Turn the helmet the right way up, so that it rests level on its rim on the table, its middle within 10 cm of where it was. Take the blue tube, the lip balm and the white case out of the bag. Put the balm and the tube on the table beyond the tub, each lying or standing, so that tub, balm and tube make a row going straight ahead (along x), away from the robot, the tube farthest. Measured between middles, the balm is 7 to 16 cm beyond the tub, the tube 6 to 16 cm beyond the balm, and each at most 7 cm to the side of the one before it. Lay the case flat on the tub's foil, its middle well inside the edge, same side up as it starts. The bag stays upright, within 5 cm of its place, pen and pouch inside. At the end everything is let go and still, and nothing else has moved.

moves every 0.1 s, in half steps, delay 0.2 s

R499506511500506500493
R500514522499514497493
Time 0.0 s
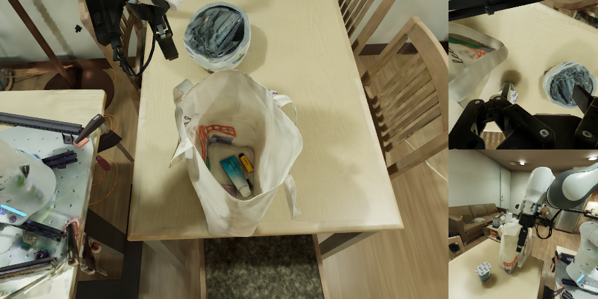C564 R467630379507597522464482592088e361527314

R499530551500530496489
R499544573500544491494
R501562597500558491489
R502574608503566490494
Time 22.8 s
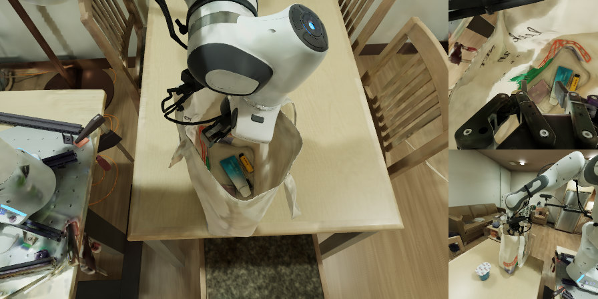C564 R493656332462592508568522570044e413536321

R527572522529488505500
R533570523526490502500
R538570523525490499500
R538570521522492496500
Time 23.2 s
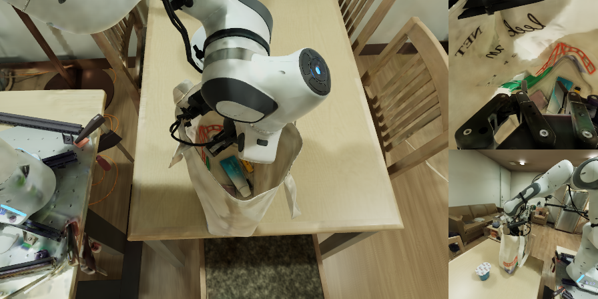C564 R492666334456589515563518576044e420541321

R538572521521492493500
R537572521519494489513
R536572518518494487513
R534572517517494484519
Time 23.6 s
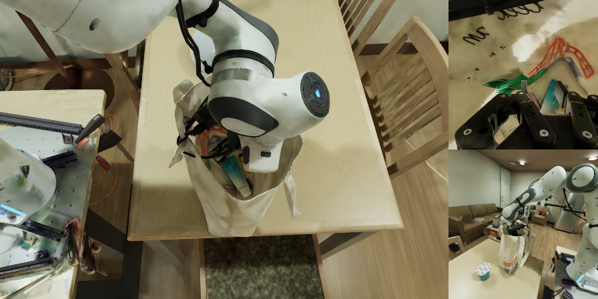C564 R494675336457588519559511580046e425545321

R530574515515496483510
R526578511513498482509
R522580509512498481500
R519578507512498481500
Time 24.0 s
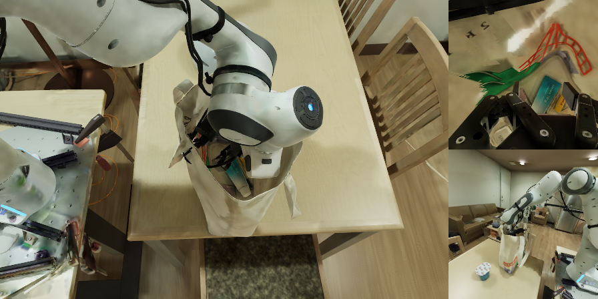C564 R497684337463590522557504582066e429548321

R515576505509498482500
R513556504509500487500
R512538504506500492500
R513522502507502495500
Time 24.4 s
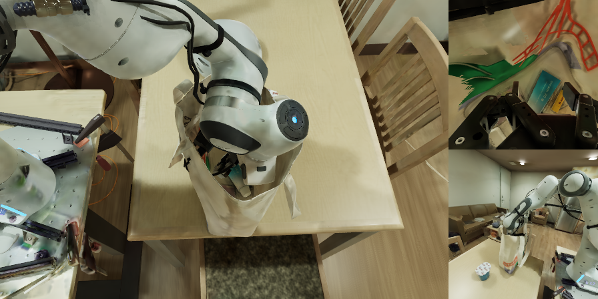C564 R498693338469592523556498583066e431550321

R514514503507502495500
R513512502507502495500
R513512502506502496500
R508512502
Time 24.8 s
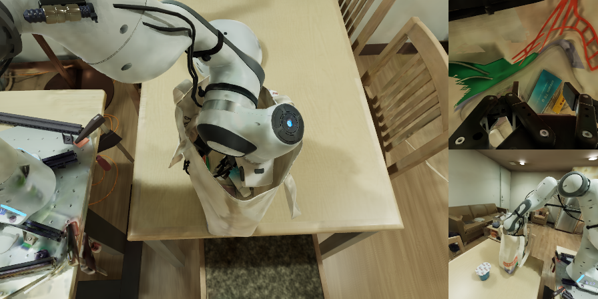C564 R499694338470592524556497583066e432551321

R506512501
R505508503
R505504503
R505500503
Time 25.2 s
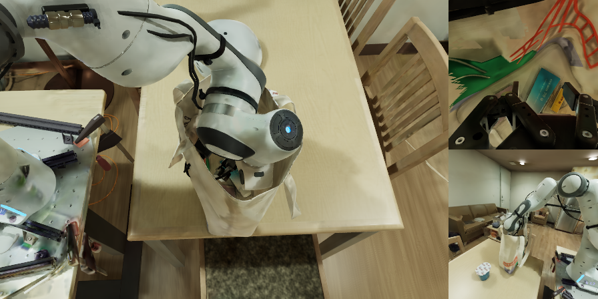C564 R499696338471592526557494582066e432551320

R506498501
R504498500
hold
hold
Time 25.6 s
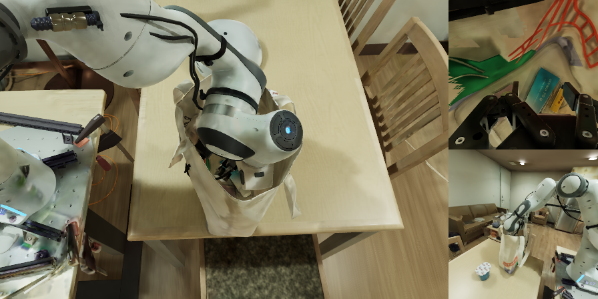C564 R500696338472592526557494582066e433552320

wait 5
R503512499501500498500
R508528497502502496500
R513546497501504494500
R515560496502504492500
R514568498500508491500
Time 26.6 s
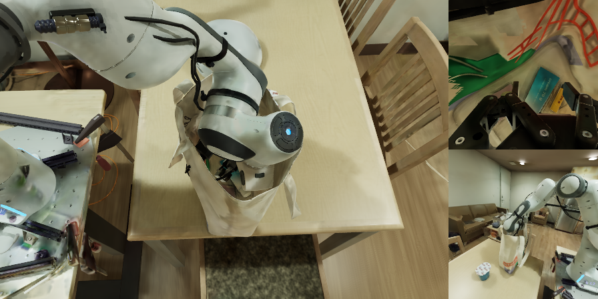C564 R500698338472592527557494582066e434553320

R515568501500510491500
R514566503499516493500
R516560504499520493500
R516552504499520493500
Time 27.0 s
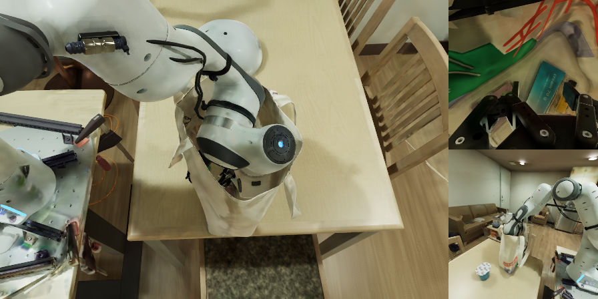C564 R501708338476593528561492579066e438558320

R514544503498520495500
R512532504497514496500
R510524503497510496500
R510512503497506496500
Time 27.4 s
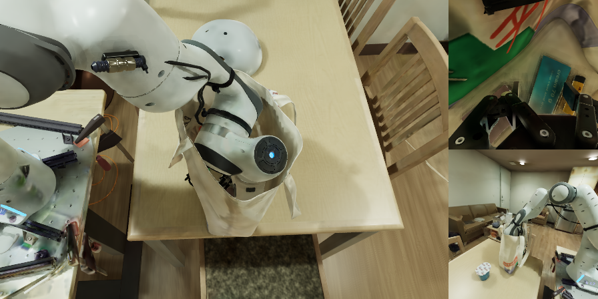C564 R502715338480593530567491573066e441562320

R508504502
R505498494493524501500
R503496486487542504500
R497496479480556508500
